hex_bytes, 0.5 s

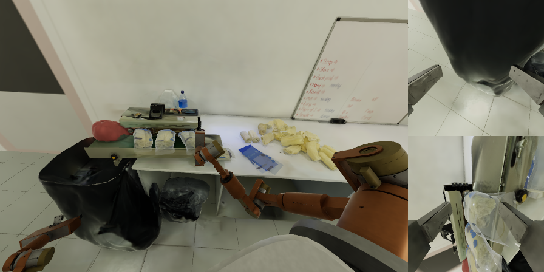R -10 460 596, -3 43 90, 1 90 -43, 58. L -673 775 313, -31 65 69, 91 0 40, 84. Base. Head -23 34. Camera 691, 2 57 82, 100 -3 0

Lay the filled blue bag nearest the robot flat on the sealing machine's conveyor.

D705C0AEB7D54EB67050B800800800800800800000800800800800800
